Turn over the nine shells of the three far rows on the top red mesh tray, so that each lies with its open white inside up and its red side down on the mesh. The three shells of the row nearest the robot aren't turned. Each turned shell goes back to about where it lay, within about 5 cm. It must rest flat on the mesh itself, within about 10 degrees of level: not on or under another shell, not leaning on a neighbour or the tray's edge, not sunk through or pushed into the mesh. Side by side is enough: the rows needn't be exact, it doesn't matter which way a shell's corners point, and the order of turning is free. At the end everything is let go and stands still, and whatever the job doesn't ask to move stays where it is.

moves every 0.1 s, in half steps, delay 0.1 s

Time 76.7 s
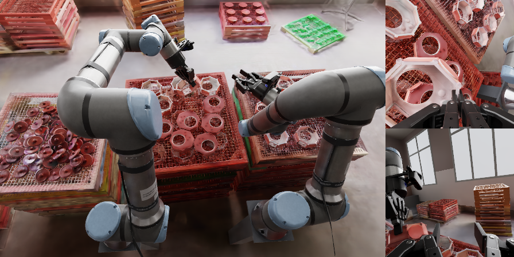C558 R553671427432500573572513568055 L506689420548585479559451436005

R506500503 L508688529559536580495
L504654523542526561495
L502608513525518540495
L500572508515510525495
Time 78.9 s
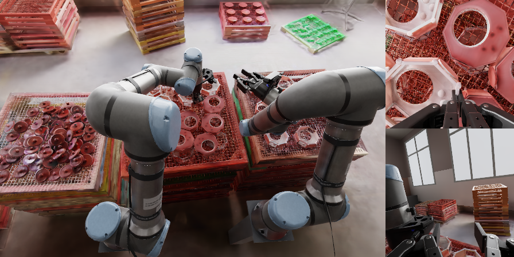C558 R555671428432500573573513567055 L507723425504600505555502416005

L497556503
L499554504
L500546503
L499540501
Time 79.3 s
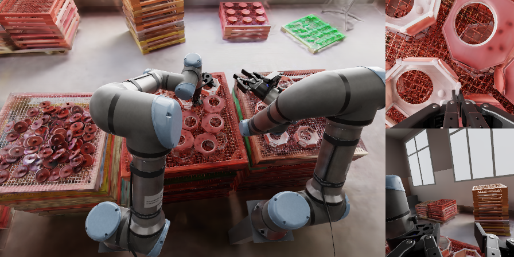C558 R555671428432500573573513567055 L507730425504600505555502416005

L499530501
L499522501
L499514501
L499508501
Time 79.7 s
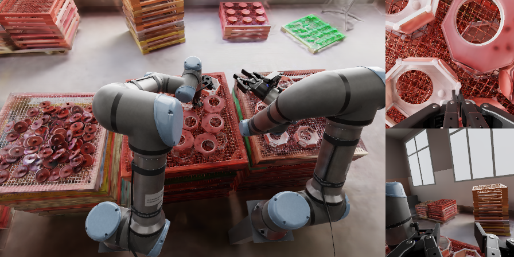C558 R555671428432500573573513567055 L507734425504600505555502416005

L499504501
hold
hold
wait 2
R507500501 L500500500500500500520
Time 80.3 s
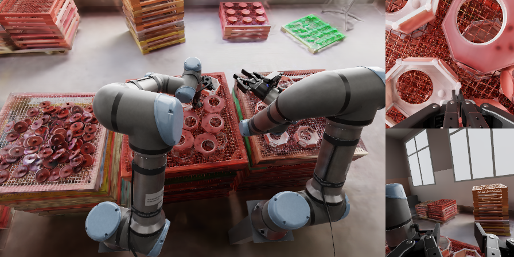C558 R555671428432500573573513567055 L507734425504600505555502416005

R514500502500504500500 L500498500500500500520
R537500507500508500500 L500492500500500500520
R558500511500512500500 L499484499500500500520
R578500513500516500500 L500466497500500500508
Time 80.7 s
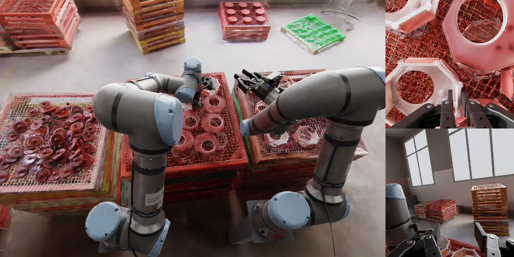C558 R556671428433500574574513566055 L507734425504600505555502416021

R594498514500518500500 L500448497
R600498514500518500500 L507438498
R601498512500520500500 L514434500500496500500
R582498509500516500500 L547446500501488499500
